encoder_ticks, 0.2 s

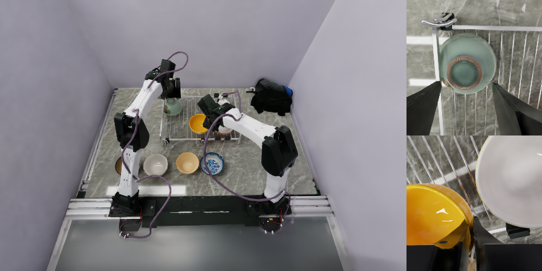R joints 39 110 90 -44 20 59, 368 -45 116, 54 -1 -84, -36 -91 -22, 6. L joints -18 135 135 -56 -10 -15, 542 162 145, 58 1 -82, 2 -100 0, 70. Camera -123 9 855, 51 -2 -86, -2 -100 2
2488,3296,3069,1542,2279,2719,6,1848,3589,3584,1412,1930,1876,70

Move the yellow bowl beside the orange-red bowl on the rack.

2468,3311,3082,1519,2256,2718,0,1855,3602,3591,1422,1935,1880,70
